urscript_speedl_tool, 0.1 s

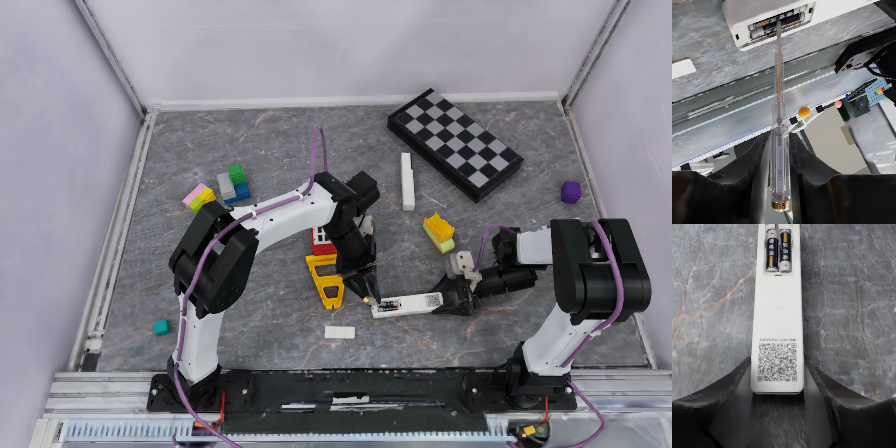R 176 937 344, -93 37 -9, -10 0 99, 36. L 43 855 326, 42 79 -44, 90 -41 13, 13. Camera 955, -3 87 49, 100 3 0

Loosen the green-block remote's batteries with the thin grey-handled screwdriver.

speedl(in_tool([0.000, 0.000, 0.000, 0.00, 0.00, 0.00]), a=5) # right
rq_move(227) # right
speedl(in_tool([0.014, -0.002, 0.015, 0.04, -0.01, -0.03]), a=5) # left
rq_move(255) # left
